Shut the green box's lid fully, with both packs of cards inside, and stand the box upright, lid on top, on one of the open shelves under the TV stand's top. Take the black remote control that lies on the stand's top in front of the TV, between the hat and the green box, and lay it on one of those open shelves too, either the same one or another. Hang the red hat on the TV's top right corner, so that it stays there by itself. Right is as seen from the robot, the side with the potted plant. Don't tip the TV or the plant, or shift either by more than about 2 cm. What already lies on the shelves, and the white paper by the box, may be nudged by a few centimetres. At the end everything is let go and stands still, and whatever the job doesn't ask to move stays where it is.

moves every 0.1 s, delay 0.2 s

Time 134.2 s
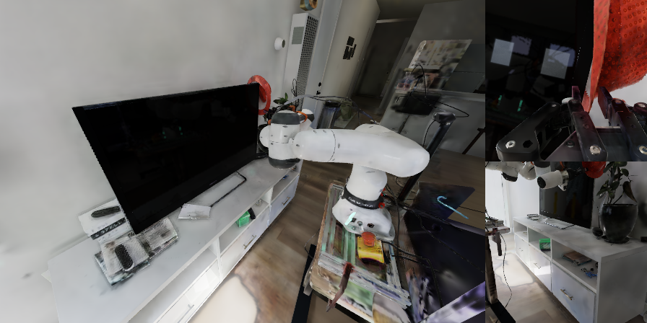C532 R540571541426474562567479571027e539561395

R511504491500500500510
R518508485500500500508
R522511480
R529514473499501500540
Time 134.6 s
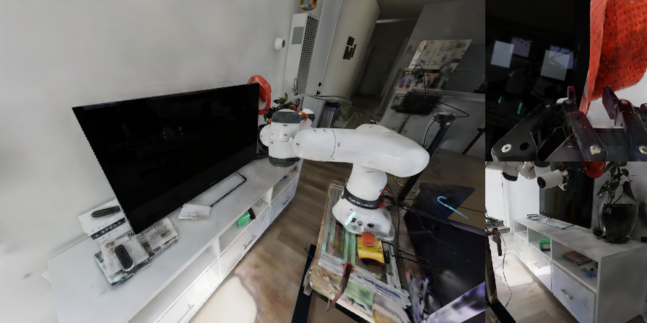C532 R542571540426473562567479571037e540560395

R535514467500501500540
R541514461500501501540
R544514456501501501539e498499493
R532509465501501501530e498498493
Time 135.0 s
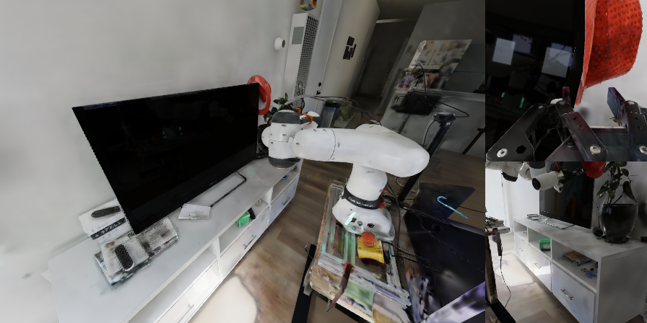C532 R551575534426475562567479571057e540561395

R520503477501501502521
R509497487502501502513
R504494492502501502500
R504495493502501502500
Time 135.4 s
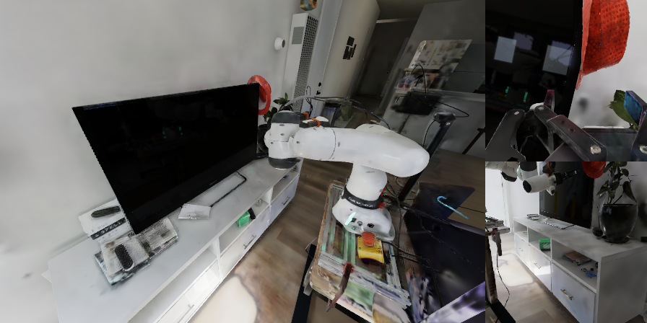C532 R558579527425476562566479572087e539561395

R504496493
R504497493
R502499494
R500500496
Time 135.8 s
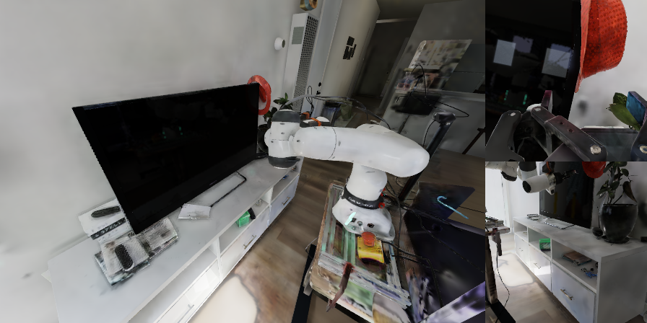C532 R559578526426473562567480571087e539560395

R499500498
hold
hold
hold
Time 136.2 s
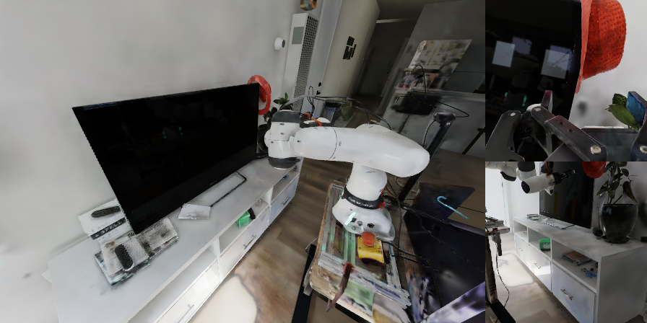C532 R559577525426473562567480571087e539560394

hold
hold
hold
hold
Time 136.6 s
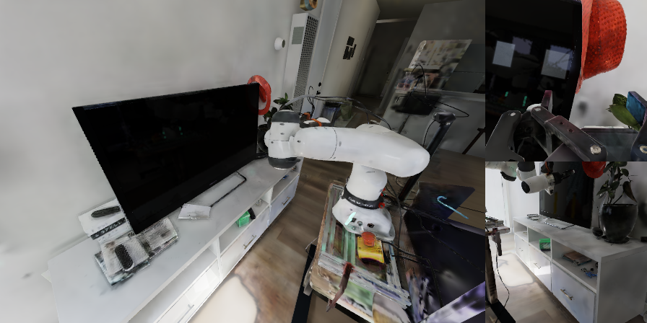C532 R559577525426473562567480571087e539560394

hold
hold
hold
hold
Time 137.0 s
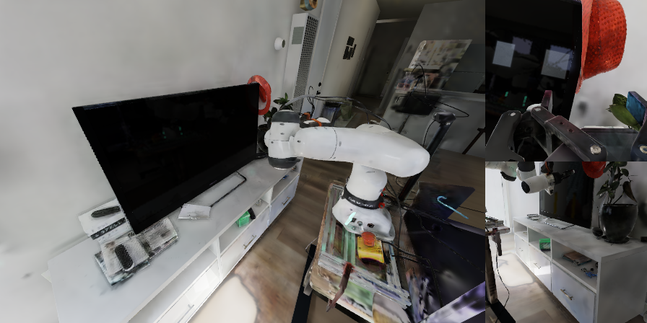C532 R559577525426473562567480571087e539560394

hold
hold
hold
hold
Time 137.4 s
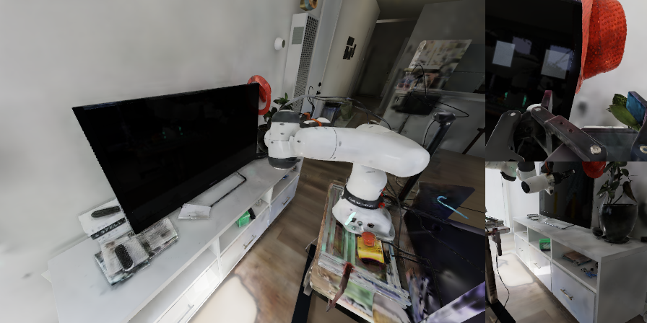C532 R559577525426473562567479571087e539560394

done
